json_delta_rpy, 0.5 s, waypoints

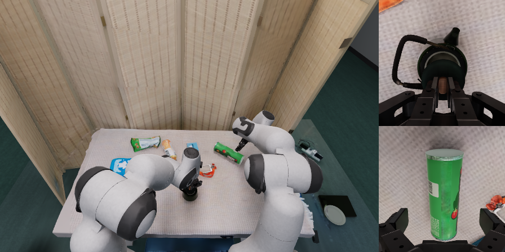R 641 -325 164, 15 21 -97, -81 59 0, 85. L 387 -5 117, 0 0 -100, -28 -96 0, 10. Camera -96 21 1134, 68 -2 -73, -1 -100 2

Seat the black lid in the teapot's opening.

{"right": {"position": {"x": 0.0, "y": 0.0, "z": 0.1}, "rotation": {"roll": 0.0, "pitch": -0.1, "yaw": -0.1}}, "left": {"position": {"x": 7.5, "y": -1.7, "z": -28.7}, "rotation": {"roll": 0.3, "pitch": -0.1, "yaw": 0.1}, "grip": 0.00}}
